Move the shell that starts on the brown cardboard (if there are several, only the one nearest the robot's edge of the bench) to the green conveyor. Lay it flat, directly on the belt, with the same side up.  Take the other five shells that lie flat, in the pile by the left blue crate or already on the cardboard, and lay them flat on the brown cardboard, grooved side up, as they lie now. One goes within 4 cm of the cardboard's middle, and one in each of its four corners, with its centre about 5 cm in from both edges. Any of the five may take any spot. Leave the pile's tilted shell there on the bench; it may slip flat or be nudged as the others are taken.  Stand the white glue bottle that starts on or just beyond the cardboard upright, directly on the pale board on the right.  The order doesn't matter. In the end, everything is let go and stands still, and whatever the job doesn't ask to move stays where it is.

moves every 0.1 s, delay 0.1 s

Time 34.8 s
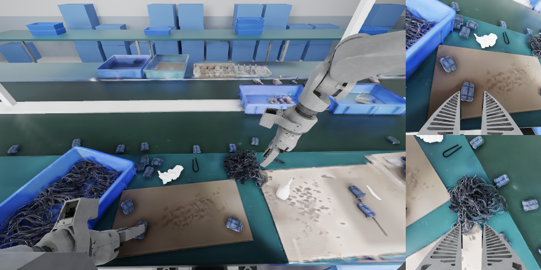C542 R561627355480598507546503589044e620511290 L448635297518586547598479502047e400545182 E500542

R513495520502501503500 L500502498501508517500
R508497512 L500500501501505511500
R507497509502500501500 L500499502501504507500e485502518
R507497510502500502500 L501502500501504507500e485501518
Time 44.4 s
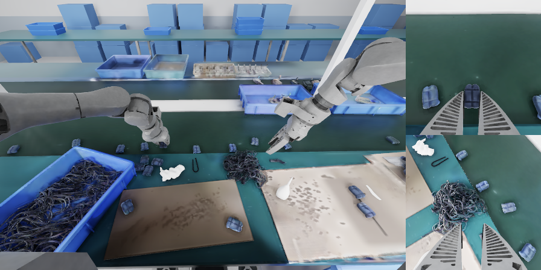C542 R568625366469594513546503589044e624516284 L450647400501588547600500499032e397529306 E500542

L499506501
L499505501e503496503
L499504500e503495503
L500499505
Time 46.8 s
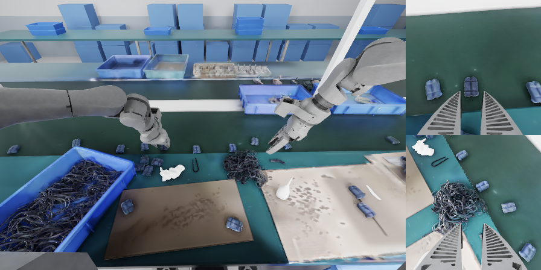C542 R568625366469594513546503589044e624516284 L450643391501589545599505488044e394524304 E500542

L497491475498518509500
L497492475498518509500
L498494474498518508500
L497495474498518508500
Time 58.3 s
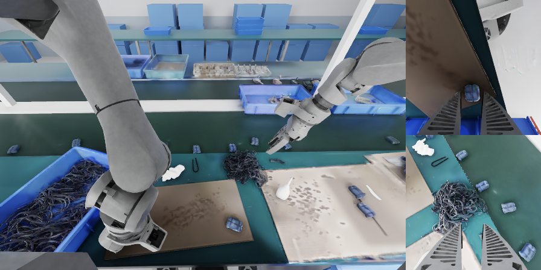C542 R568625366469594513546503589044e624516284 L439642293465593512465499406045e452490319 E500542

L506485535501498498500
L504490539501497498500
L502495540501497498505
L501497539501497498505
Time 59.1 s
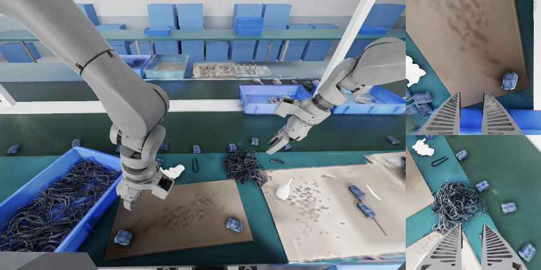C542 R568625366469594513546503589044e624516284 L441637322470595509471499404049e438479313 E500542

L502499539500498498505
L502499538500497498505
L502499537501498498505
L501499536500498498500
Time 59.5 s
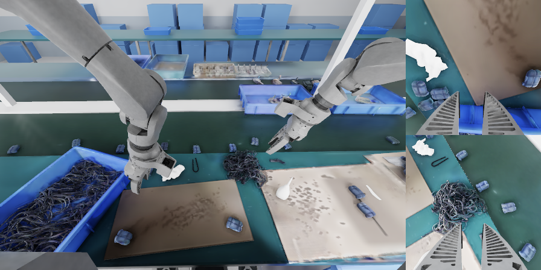C542 R568625366469594513546503589044e624516284 L442637335472596507474500404053e437478313 E500542

L501499521
L501500518500499499500e495504502
L500500519500499499500e494505502
L501501513
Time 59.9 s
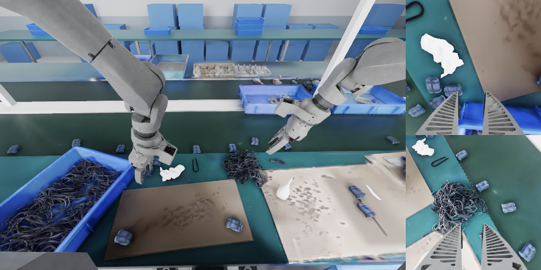C542 R568625366469594513546503589044e624516284 L442637345473596506476500403054e437479313 E500542

L501501510500499498500
L501500512499499498500
L500500510
L500500509500499499500
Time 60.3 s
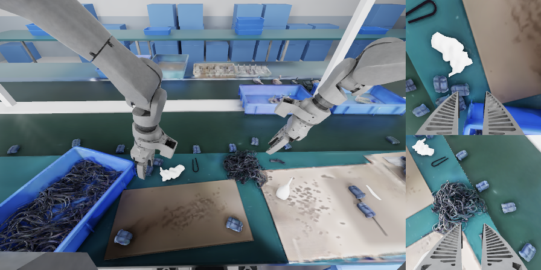C542 R568625366469594513546503589044e624516284 L443637349476597506478500402054e436480314 E500542

L499500508500498499500
L499500506
L499501505500499499500
L500501505499499498500
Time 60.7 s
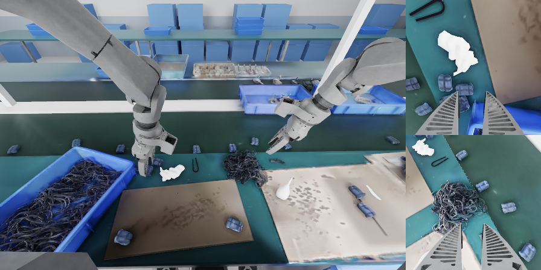C542 R568625366469594513546503589044e624516284 L443637352477597505480500402054e435481314 E500542

L499500505
L499500505500499499500
L499500505500498499500
L499500505
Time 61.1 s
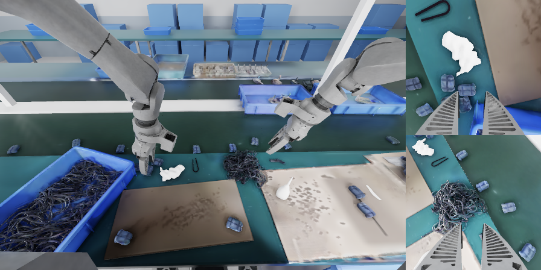C542 R568625366469594513546503589044e624516284 L443637354479598504482500402054e434481314 E500542

L499501504499499499500
L499501502
hold
hold
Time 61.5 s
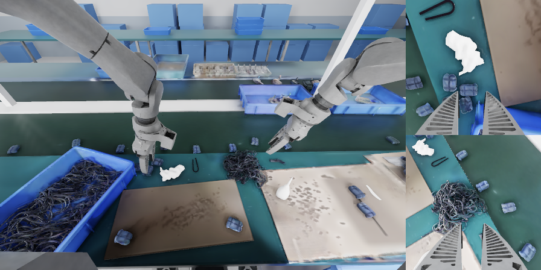C542 R568625366469594513546503589044e624516284 L443637355480598503483500401054e434482314 E500542

hold
hold
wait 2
L496507503
L492513506500502500500
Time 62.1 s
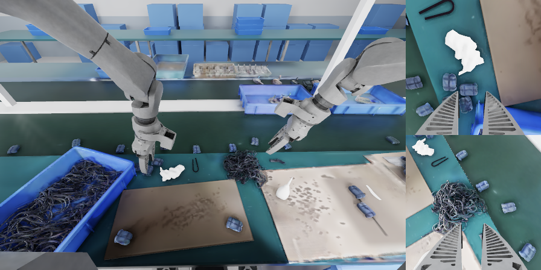C542 R568625366469594513546503589044e624516284 L442638355480598503483500402054e434483315 E500542

L495510504
L497509502500502499500
L496510503
L497508503501501500500
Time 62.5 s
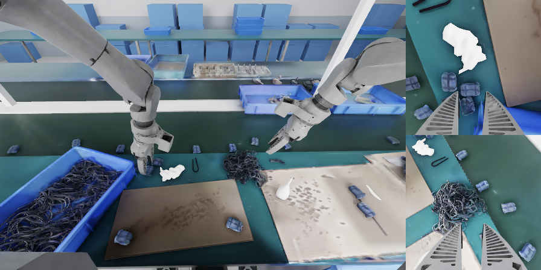C542 R568625366469594513546503589044e624516284 L440643357480598503480499402054e433485316 E500542

L499507502
L498507501
L497505501
L498505502
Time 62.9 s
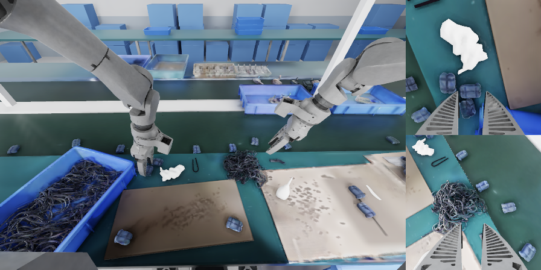C542 R568625366469594513546503589044e624516284 L439645357480598504480500402054e433487317 E500542

L499505502
L500504501
L500504501
L500504502
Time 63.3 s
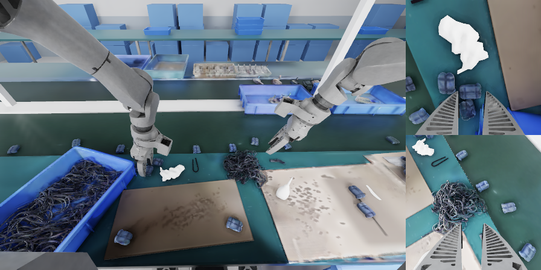C542 R568625366469594513546503589044e624516284 L439647357480598504480500402054e433489317 E500542

L500504502
L500504501e495505501
L500503501e495504501
L499501499
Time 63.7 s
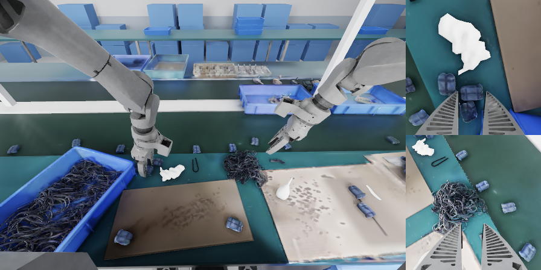C542 R568625366469594513546503589044e624516284 L439648358480598505479500402054e432490318 E500542

L500500500500501500495
L500500500500501500495
L500500499499500500492
L501500499500500500492
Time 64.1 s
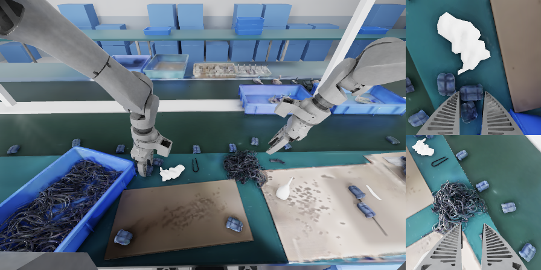C542 R568625366469594513546503589044e624516284 L438649357480598504479500402047e432491318 E500542

L501500501500500500492
L500500500500500500492
L501500500500500500495
L501500500500500500495
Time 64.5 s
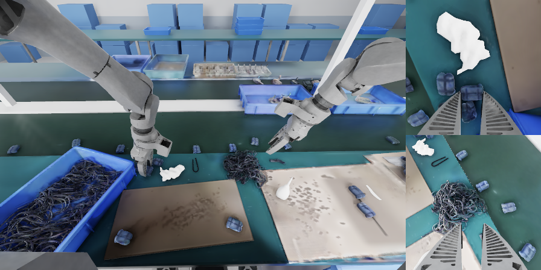C542 R568625366469594513546503589044e624516284 L438649358480598504479500402044e432490318 E500542

L501500500500500500506
L503492499
L504483499
L506475493
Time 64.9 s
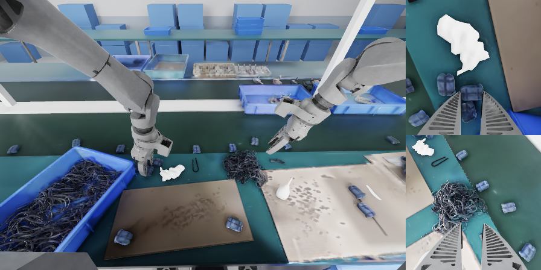C542 R568625366469594513546503589044e624516284 L439646357480598504478500402044e432488317 E500542

L507471487
L507479478
L507488472
L503495467500499500500e485494493
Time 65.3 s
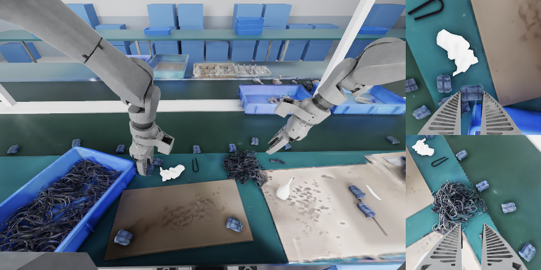C542 R568625366469594513546503589044e624516284 L443638349480598504479500402044e430482313 E500542

L499498466e482498493
L493500465
L491499466500498500500
L487500470
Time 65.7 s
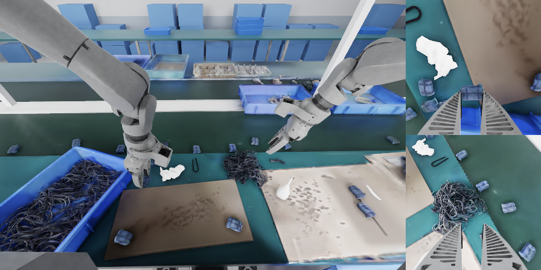C542 R568625366469594513546503589044e624516284 L442638337480598504479500402044e425481311 E500542

L484501474
L490500485
L493502490
L490506488
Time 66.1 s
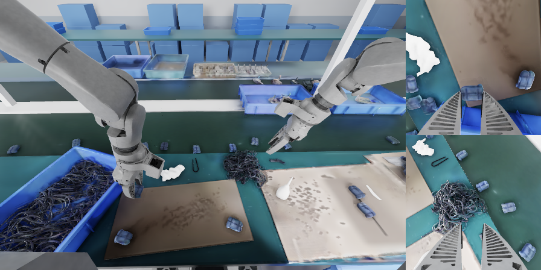C542 R568625366469594513546503589044e624516284 L437639328480598504480500402044e419481309 E500542

L493505491
L495506495
L494509496500499500500e491510501
L495507497e491509501
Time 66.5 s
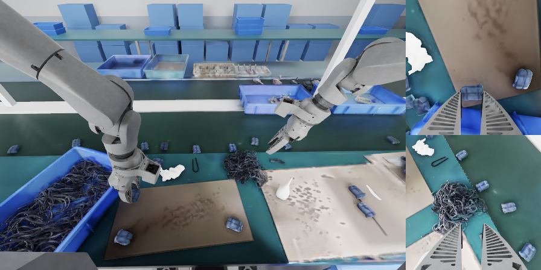C542 R568625366469594513546503589044e624516284 L435642325480598504481500402044e417482309 E500542

L497506498
L498507499
L498505501
L497505501
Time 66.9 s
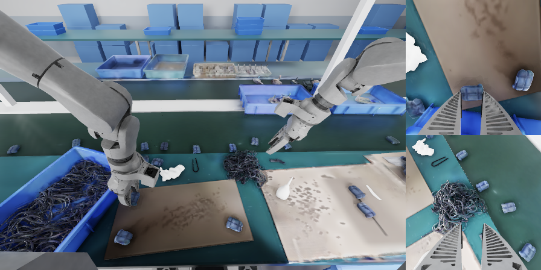C542 R568625366469594513546503589044e624516284 L434644324480598503481500402044e416485310 E500542

L497505502
L497504501
L498504501
L499505502
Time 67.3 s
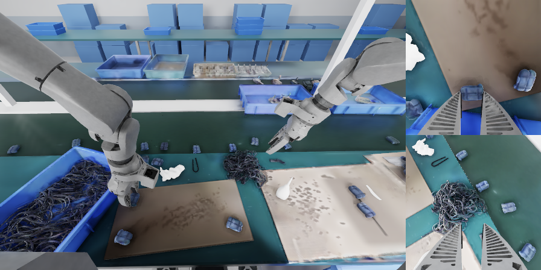C542 R568625366469594513546503589044e624516284 L434646324480598503481500402044e416487310 E500542

L499505502
L499504501e495507501
L499503501500500500518e495505500
L498502499500499500518
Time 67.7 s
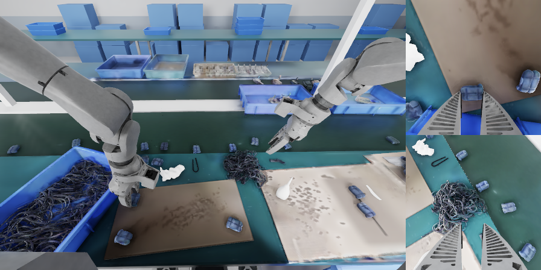C542 R568625366469594513546503589044e624516284 L434647324480598503481500402050e415488311 E500542

L499500501500499500512
hold
hold
hold
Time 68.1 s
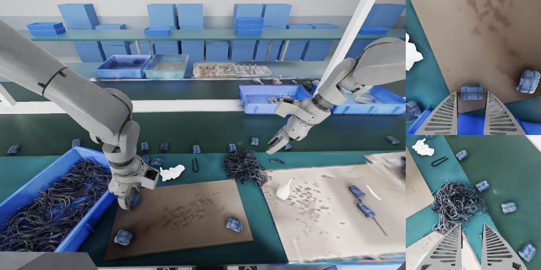C542 R568625366469594513546503589044e624516284 L433647324480598503482500402061e414487310 E500542

hold
L502489500
L504479500
L508476511500501499500
L510477522
L512484534501502498500
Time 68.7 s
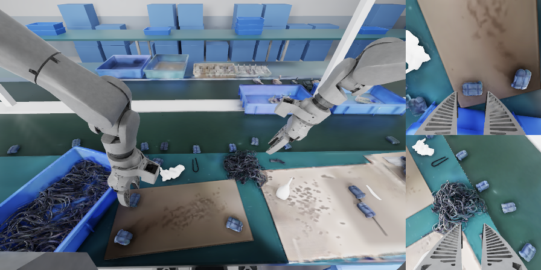C542 R568625366469594513546503589044e624516284 L436640326481598502482499402061e415483308 E500542

L511491537501502497500
L510496537500501497496
L510498537500501497500
L510501536500502497495e505509507
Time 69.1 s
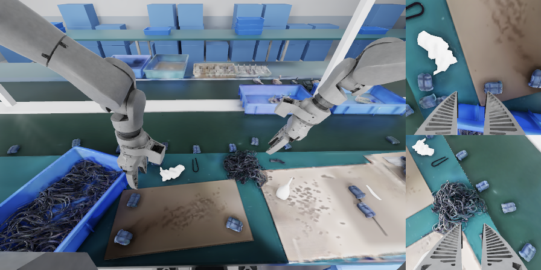C542 R568625366469594513546503589044e624516284 L440637342485599503480500402057e418481309 E500542

L510502535499502497500e504511509
L509503532499502497500
L509503531499502498500
L506502517
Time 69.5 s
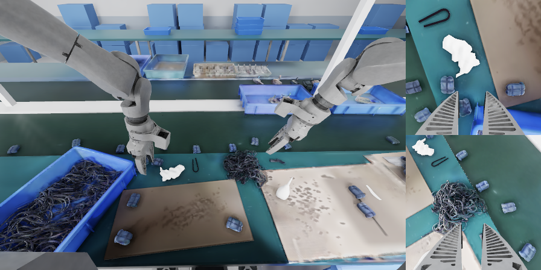C542 R568625366469594513546503589044e624516284 L444637356489599502478499402055e420484311 E500542

L504502514500501498500
L505501517500502497500
L504501513
L503501510499501499494
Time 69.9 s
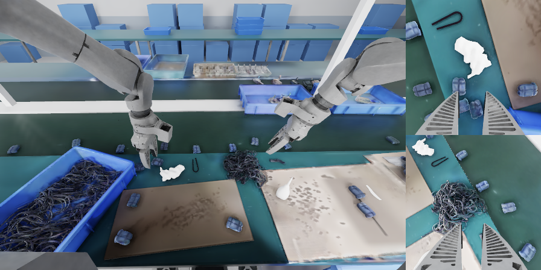C542 R568625366469594513546503589044e624516284 L446637362492600502477500403055e422487313 E500542

L504501511499501498494
L503501509
L502501506500502498500
L503500508
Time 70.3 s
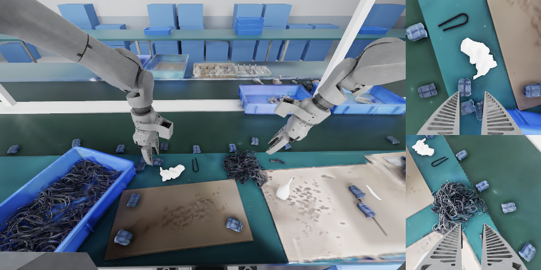C542 R568625366469594513546503589044e624516284 L447637365494600501476500403048e423488314 E500542

L501500505
L502501505499501498500e495506501
L502501505499502497500e494506500
L500502503
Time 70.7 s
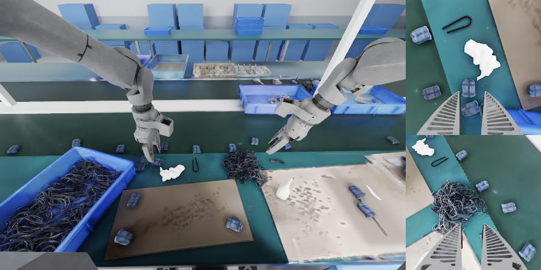C542 R568625366469594513546503589044e624516284 L448637368497600501474500403048e422489314 E500542

L500501502499501499500
L500501503499501498500
L501501505
L501501505500501498500
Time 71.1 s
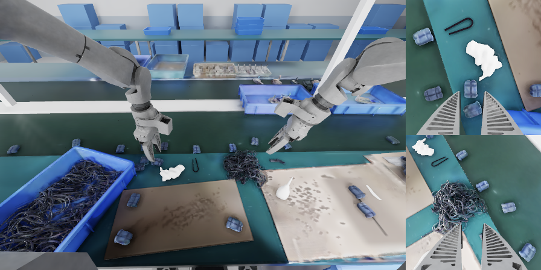C542 R568625366469594513546503589044e624516284 L448637369499600500473500404048e421490315 E500542

L501500503
hold
hold
hold
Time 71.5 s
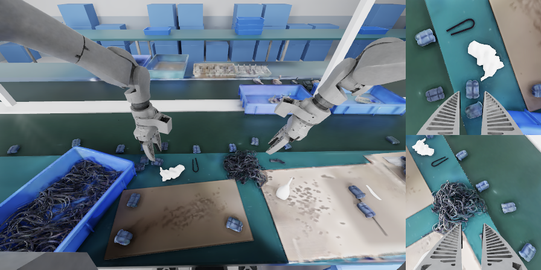C542 R568625366469594513546503589044e624516284 L448637370501600500473500404048e420492315 E500542

L498508500
L497515501
L498512500
L499510500500498500500
L499511501
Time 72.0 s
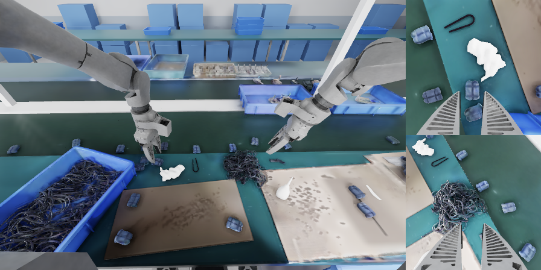C542 R568625366469594513546503589044e624516284 L448642370501600500473500404048e421494316 E500542

L500509499
L501507499
L501507500
L501506500
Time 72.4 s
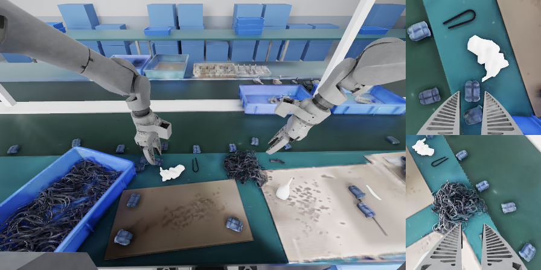C542 R568625366469594513546503589044e624516284 L447645370501600500474500403048e421496317 E500542

L501505500
L501505500
L502504500
L502504500
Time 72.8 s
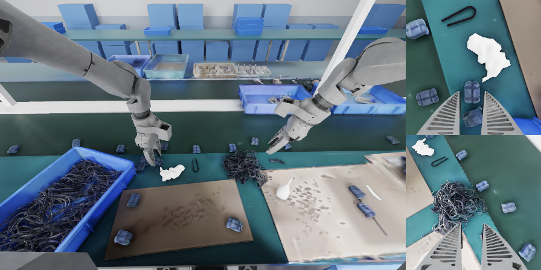C542 R568625366469594513546503589044e624516284 L447647370500600500474500403048e421497317 E500542

L502504500
L502504500
L502504501
L501503501
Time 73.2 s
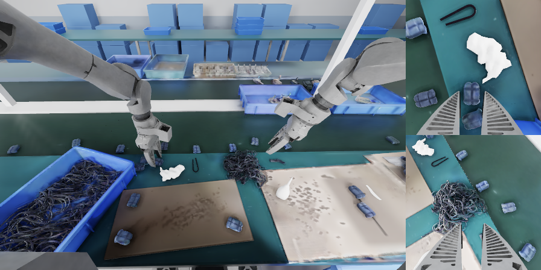C542 R568625366469594513546503589044e624516284 L447648370501600500475500403048e421498318 E500542

L501502500
L501501500500500500495
L501501500500500500495
L501501500500500500492
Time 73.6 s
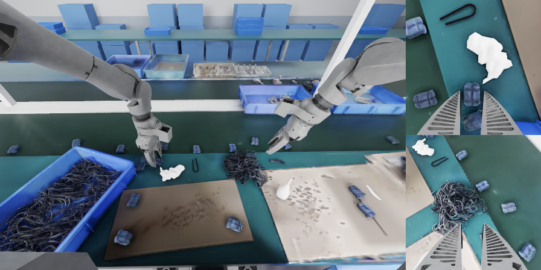C542 R568625366469594513546503589044e624516284 L447649370501600500474500403045e422499318 E500542

L501500500500500500492
L501500501500500500492
L501500501500500500492
L501500500500500500492
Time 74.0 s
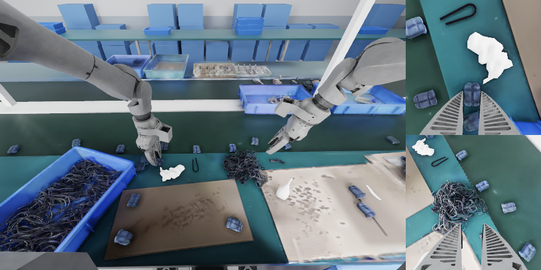C542 R568625366469594513546503589044e624516284 L447649370500600500474500403032e422499318 E500542

L501500499500500500492
L500500499500500500495
L501491499500499500495
L501483499500499500506
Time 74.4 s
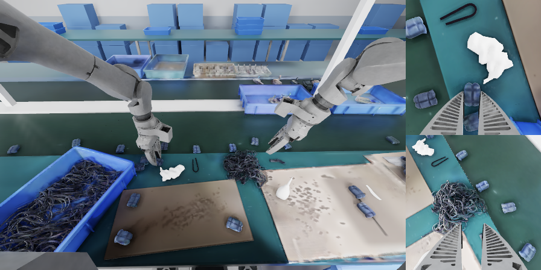C542 R568625366469594513546503589044e624516284 L448648370500600500474500403032e422498318 E500542

L503477492
L507476485
L511482478
L513488475
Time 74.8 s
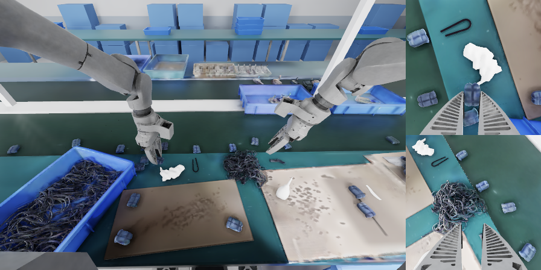C542 R568625366469594513546503589044e624516284 L451640364501600500475500403032e420491315 E500542

L514494471
L515496472
L515497471e492498495
L515498471e492500496
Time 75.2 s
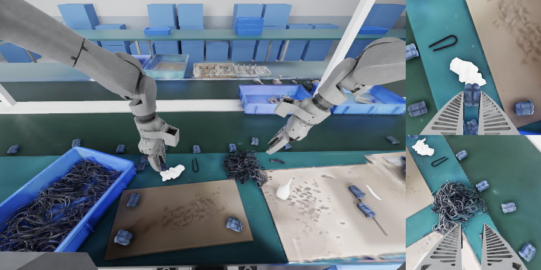C542 R568625366469594513546503589044e624516284 L458638352501600500475500403032e419488312 E500542

L513501469
L514501469
L515501469
L515501469
